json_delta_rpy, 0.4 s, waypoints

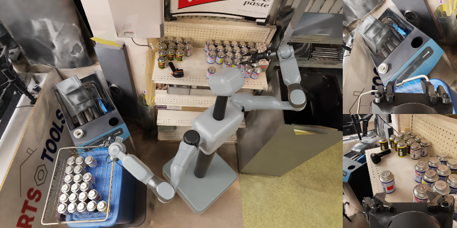R 236 -509 202, 73 37 -57, 42 -91 -5, 89. L 384 590 37, 66 -5 -75, -61 -61 -50, 56. Camera -381 694 1503, 39 -33 -86, -65 -76 0

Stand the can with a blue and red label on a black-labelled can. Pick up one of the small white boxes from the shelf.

{"right": {"position": {"x": -42.2, "y": 23.5, "z": -49.7}, "rotation": {"roll": -5.7, "pitch": 8.9, "yaw": 2.7}}, "left": {"position": {"x": -16.0, "y": 76.0, "z": -54.0}, "rotation": {"roll": 24.7, "pitch": 13.6, "yaw": -1.7}}}
